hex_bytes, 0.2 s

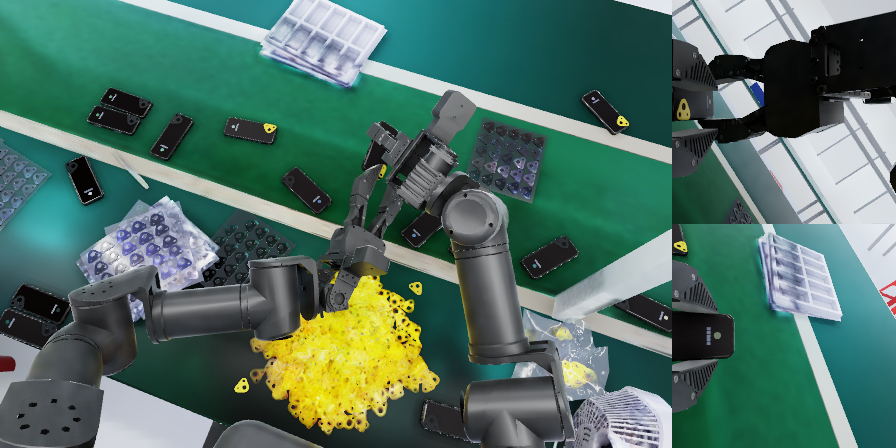R 99 832 507, -18 70 69, 81 50 -30, 46. L 90 822 421, 37 -4 93, 79 55 -29, 37. Camera 950, 0 93 37, 100 0 0

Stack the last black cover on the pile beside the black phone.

802804800800800800FFF7B77FA832800800800A8B
